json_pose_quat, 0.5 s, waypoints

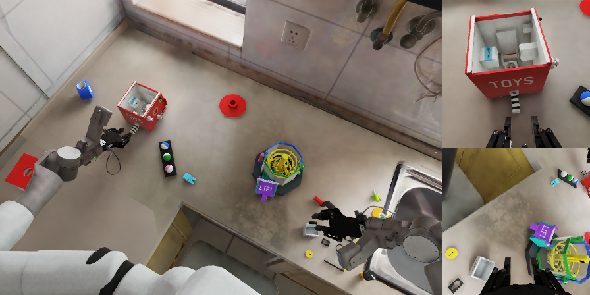R 360 -144 168, -9 69 -71, 58 62 53, 27. L 358 556 71, 77 -1 -63, -5 -100 -4, 27. Camera 99 26 1024, 36 19 -91, 47 -88 0
{"right": {"position": [0.360, -0.144, 0.168], "rotation": [0.153, -0.265, -0.887, -0.345], "gripper": 0.027}, "left": {"position": [0.358, 0.556, 0.071], "rotation": [0.008, -0.903, 0.032, -0.427], "gripper": 0.027}}

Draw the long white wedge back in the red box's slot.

{"right": {"position": [0.387, -0.233, 0.200], "rotation": [0.268, -0.426, -0.709, -0.495]}, "left": {"position": [0.373, 0.563, 0.047], "rotation": [0.012, -0.914, -0.017, -0.404], "gripper": 0.028}}
